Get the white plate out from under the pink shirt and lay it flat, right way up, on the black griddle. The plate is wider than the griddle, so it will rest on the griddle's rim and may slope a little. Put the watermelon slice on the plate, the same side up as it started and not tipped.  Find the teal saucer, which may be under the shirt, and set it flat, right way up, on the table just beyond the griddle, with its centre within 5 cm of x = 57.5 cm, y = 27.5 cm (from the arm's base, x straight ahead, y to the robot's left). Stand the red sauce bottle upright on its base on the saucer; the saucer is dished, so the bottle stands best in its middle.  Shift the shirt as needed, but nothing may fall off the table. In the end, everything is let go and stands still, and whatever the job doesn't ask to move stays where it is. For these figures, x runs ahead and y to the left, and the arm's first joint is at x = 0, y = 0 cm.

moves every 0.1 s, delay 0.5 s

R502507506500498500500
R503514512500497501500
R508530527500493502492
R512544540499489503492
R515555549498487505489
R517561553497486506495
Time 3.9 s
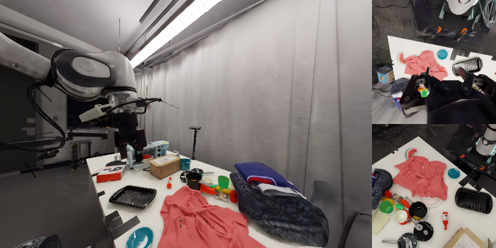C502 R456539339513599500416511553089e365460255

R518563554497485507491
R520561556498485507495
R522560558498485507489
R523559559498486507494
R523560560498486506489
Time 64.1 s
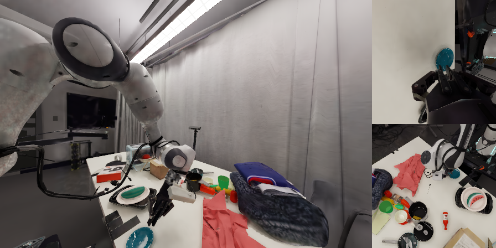C502 R467611357453584471432445451018e441465320

R513511499499499496500
R508510500
R504506501
R501502501
hold
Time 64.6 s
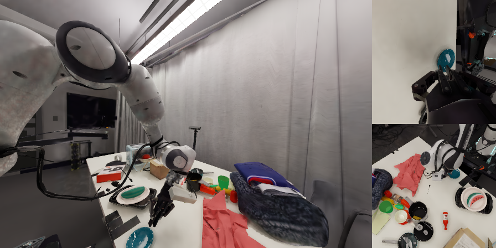C502 R469612357455584470432446450018e442466320

R500498501
R500498500
R500498499
R499498499
R499498499
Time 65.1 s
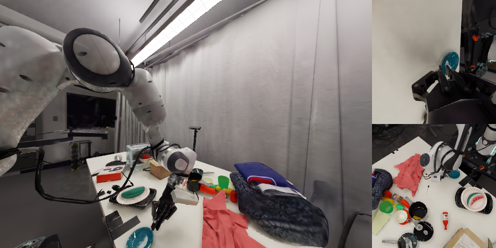C502 R471615357457585469432447450018e444468321

R499498499
R499498499
R499498499
R499498499
R499498499
R499498499
R499499499
R498499498
R498500498
R498500498
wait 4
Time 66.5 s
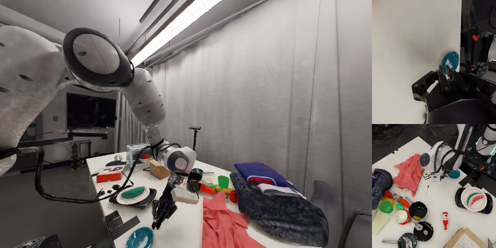C502 R471614357457585469431447450018e443468322

hold
R500503500
R499506500
R499506500
R499507500
R500508501
R501509501
R501510501
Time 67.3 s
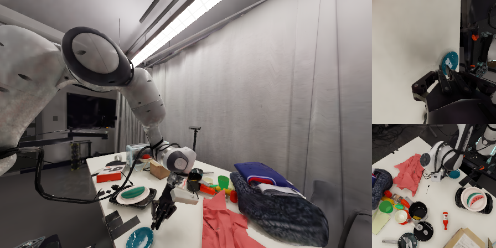C502 R471615357457585469431447450018e443468321

R501511501
R501512502
R501513502
R502513502
R502513502
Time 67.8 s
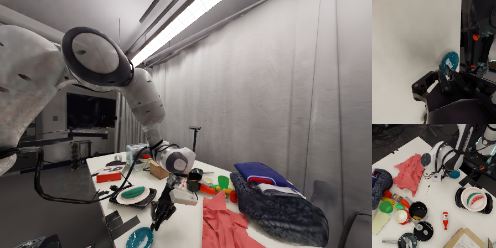C502 R470615356458585469431448450018e443468321

R502513502
R503513502
R503514502
R503512502
R503511502
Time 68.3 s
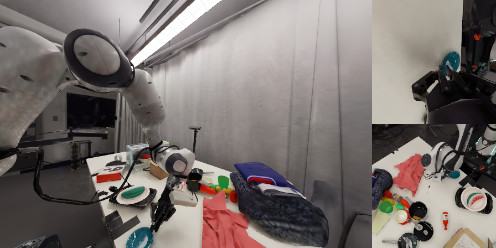C502 R470617356457585470431448450018e444468322

R503509502
R500500500
hold
hold
hold
